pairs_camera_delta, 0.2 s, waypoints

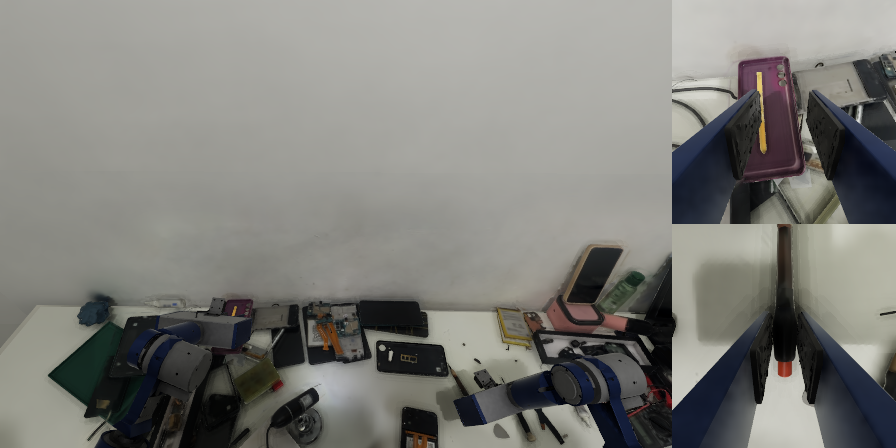R 292 384 676, -7 57 82, 96 -18 20, 17. L -242 223 747, 8 16 98, 99 7 -9, 33. Base. Camera 748, 0 -75 -66

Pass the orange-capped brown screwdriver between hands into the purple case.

R: position x=+0 y=+1 z=-2 rotation rx=-0.4 ry=+0.0 rz=-0.1 grip=-13 | L: position x=+0 y=+0 z=+0 rotation rx=+0.1 ry=+0.1 rz=+0.0 grip=+1 | base forward=+0 left=+0 turn_left=+0.0
